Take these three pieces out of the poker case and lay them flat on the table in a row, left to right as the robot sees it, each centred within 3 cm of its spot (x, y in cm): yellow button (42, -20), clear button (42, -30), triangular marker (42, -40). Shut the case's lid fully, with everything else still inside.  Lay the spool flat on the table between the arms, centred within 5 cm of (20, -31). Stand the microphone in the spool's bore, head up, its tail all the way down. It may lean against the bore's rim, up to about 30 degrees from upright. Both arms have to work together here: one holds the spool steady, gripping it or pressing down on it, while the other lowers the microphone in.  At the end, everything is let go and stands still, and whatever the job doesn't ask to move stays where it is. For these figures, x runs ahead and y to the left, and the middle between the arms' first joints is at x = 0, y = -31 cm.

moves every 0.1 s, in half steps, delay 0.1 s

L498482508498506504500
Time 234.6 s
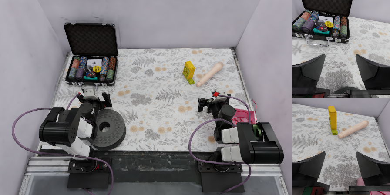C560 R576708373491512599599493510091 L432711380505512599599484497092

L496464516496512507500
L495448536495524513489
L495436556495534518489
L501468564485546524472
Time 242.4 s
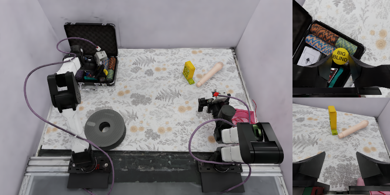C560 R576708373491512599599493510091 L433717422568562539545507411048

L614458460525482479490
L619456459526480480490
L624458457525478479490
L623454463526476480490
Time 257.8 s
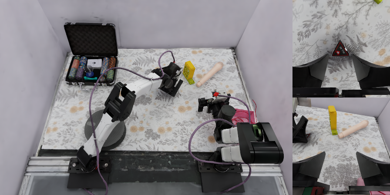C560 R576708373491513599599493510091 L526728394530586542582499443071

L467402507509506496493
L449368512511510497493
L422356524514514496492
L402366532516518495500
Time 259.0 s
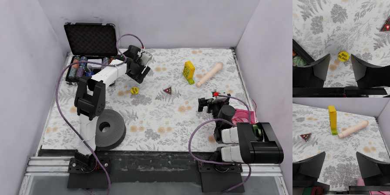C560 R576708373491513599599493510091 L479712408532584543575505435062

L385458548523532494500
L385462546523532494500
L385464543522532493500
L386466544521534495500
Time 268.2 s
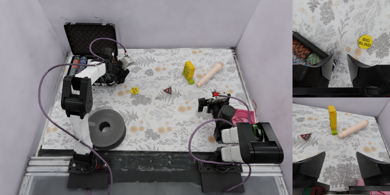C560 R576708373491513599599493510091 L458718411547580538556506417041

L508490506
L505490507
L505490507
L503490506
L503490506
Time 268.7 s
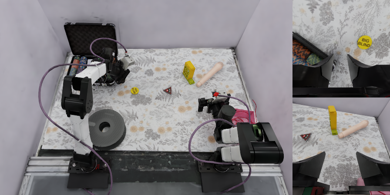C560 R576708373491513599599493510091 L459718411547580538556507417041

L503492504
L503494504
hold
hold
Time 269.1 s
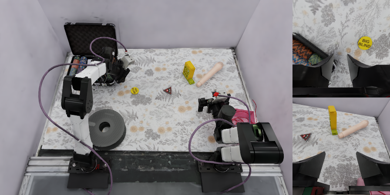C560 R576708373491513599599493510091 L459717412547579539556507417041

hold
hold
hold
L487478500492498503525
L470456502486494509525
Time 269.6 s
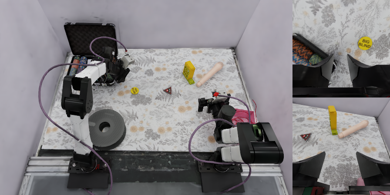C560 R576708373491513599599493510091 L459716412547579539555508417044

L437450508483492516518
L407474501475490521500
L374518490465486527500
L354546485460484529500
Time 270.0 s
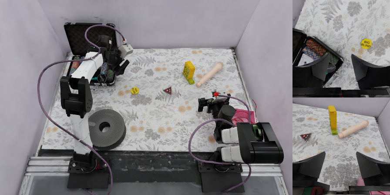C560 R576708373491513599599493510091 L455702418546579541556511418066

L362556479464484526500
L378554479468484522500
L404554477474486516500
L424554485477486513500
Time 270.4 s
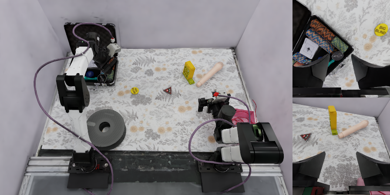C560 R576708373491513599599493510091 L438704419536586536561507421066

L448550484481490510500
L464542483484492510500
L473534483486494509500
L477528483487494507500
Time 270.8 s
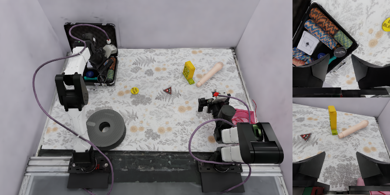C560 R576708373491513599599493510091 L433707419534588534563505423066

L476528485487494507500
L477528483487496507500
L480526487490496506500
L483520489493496505500
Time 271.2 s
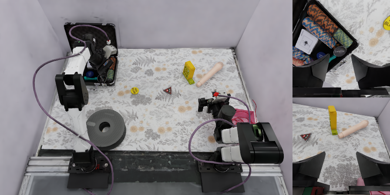C560 R576708373491513599599493510091 L432708418533589532564505423066

L491510495
L497506496
L502504496
L504504497
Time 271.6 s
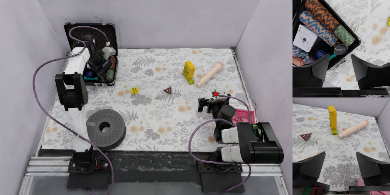C560 R576708373491513599599493510091 L429710418530591530565504424066

L504504497
L504504497
L504504497
L504504497
L504504497
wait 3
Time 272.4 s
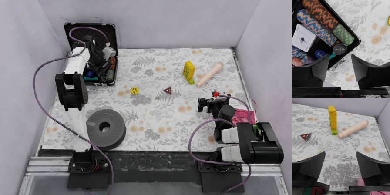C560 R576708373491513599599493510091 L429711417530591529565503424066

L501496503
L501496503
L501496503
L501496503
L501496503
L498498504501486494500
L495498504501472489500
L494500503502458488500
L490492506506450485500
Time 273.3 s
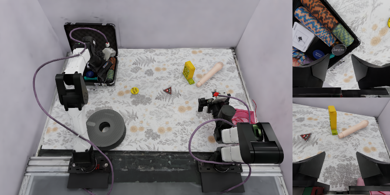C560 R576708373491513599599493510091 L430713416530591529569501428066

L487478511508446484500
L485460519514444487500
L484448526518442487500
L483452523517440489500
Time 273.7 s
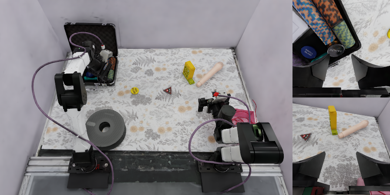C560 R576708373491513599599493510091 L430718415529590532584493446066

L483456520515440488500
L480460521515440490500
L479462523513440489500
L477460522515440490500
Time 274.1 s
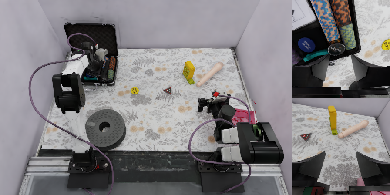C560 R576708373491513599599493510091 L429717415524588540594488469066

L477460522515440490495
L478458520515440490495
L477456522515440490495
L476458524515440490500
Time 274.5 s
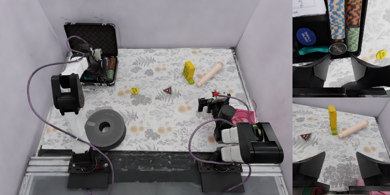C560 R576708373491513599599493510091 L428718415518588545598483494061

L475462521515440490500
L475464521515440490500
L478470520514444491500
L479474523513448493500
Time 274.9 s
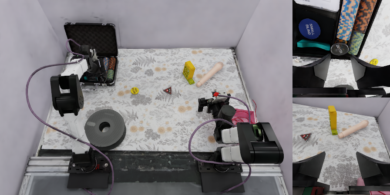C560 R576708373491513599599493510091 L428719415511587548595477519060

L483480525512458495500
L485484524510468498500
L487482520511478501500
L489482517510486503500
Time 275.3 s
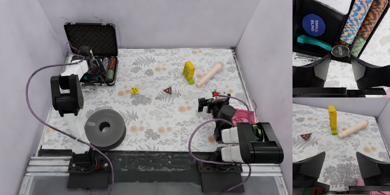C560 R576708373491513599599493510091 L427720417506586550590473536060

L490484515510490503500
L489482512507492504500
L491482513509494505500
L490482511509496505500
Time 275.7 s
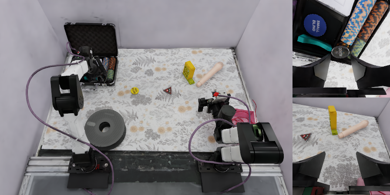C560 R576708373491513599599493510091 L427720417504586551588473539060

L492482511507496504500
L494482508505498503500
L496482507
L499482506
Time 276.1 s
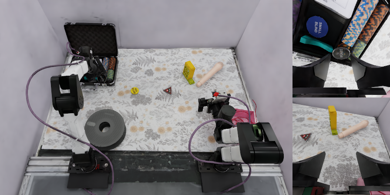C560 R576708373491513599599493510091 L426720418502586552588473540060

L499482506
L500484504
L500488504
L501494503
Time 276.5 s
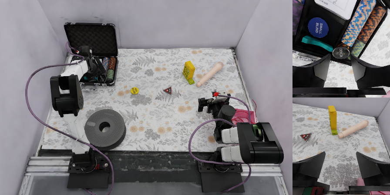C560 R576708373491513599599493510091 L426718418502585553588473540060

L501498503
hold
hold
hold
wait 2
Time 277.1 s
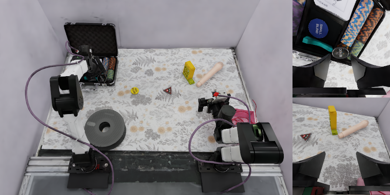C560 R576708373491513599599493510091 L426718418502585553588473540060

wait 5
L503510499
L504516497497500501500
L505522498496502500500
L504526497
L503532499494500499500
L504536500493500501500
L504536500493500501500
L503536499493500501500
L504534497493500501500
L504532497494500499500
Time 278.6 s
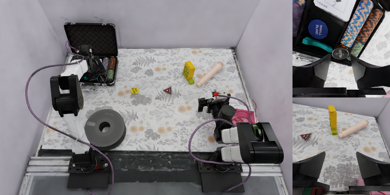C560 R576708373491513599599493510091 L426718419502584553588473540060

L504532497494500499500
L505532496494502499500
L504530497494502499500
L504520497
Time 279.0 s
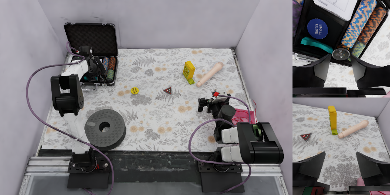C560 R576708373491513599599493510091 L426720419502585552588474540060

L503508499
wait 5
L504498497
L506500497
L505500496
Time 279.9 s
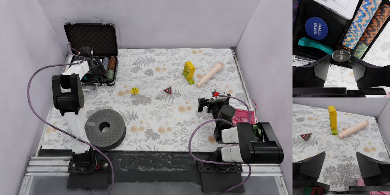C560 R576708373491513599599493510091 L426722419502586551588474540060

L505500496
L501500494
L499500493
L499500493
L499502493
L499500493
L499502493
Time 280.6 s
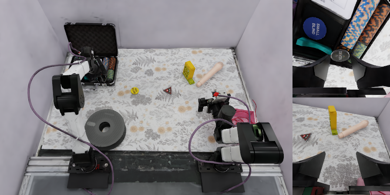C560 R576708373491513599599493510091 L427722419502586551588474540060

L499500493
L499500493
L501498494
L503498495
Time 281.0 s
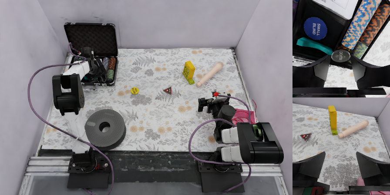C560 R576708373491513599599493510091 L426723419501586551588474540060

L503496495
L503496495
L503496495
L503496495
L502498496
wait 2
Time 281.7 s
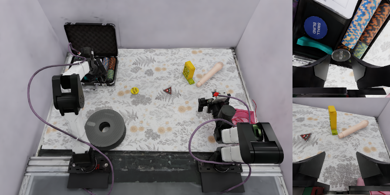C560 R576708373491513599599493510091 L426722418502586551588474540060

hold
L501500498498500499479
L501500498498500499479
L500498500500498500485
L499498502500498500487
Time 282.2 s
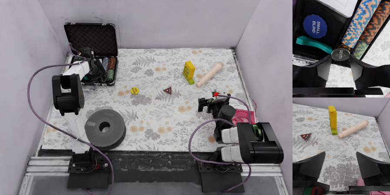C560 R576708373491513599599493510091 L427723418502586551588474540053

L499498502500498500488
L501498503500500500488
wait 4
L499482502504500502490
L499464502508500502490
L506442501512502502490
L511422501517504502490
